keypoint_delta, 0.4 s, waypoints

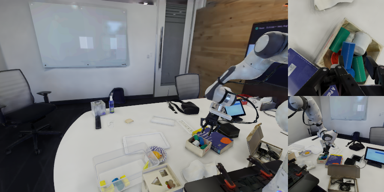R 457 586 834, -36 88 -31, -92 -27 30, 42. Camera 720, 1 36 93, 100 -3 0

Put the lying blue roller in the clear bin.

R478556483513503502503505505
